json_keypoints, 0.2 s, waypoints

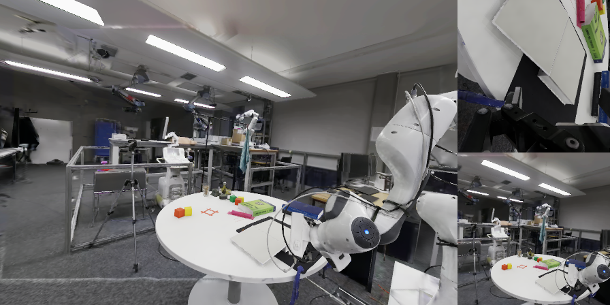R 439 196 156, 68 -45 -59, 30 -56 77, 88. Camera 149 872 548, 74 -67 -7, -67 -74 8
{"arm": {"points": [357.4, 249.3, 226.2, 422.7, 226.0, 114.4, 454.5, 165.3, 197.4]}}

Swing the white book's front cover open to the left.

{"arm": {"points": [346.2, 242.6, 234.1, 409.5, 222.1, 120.7, 443.6, 160.3, 201.9]}}
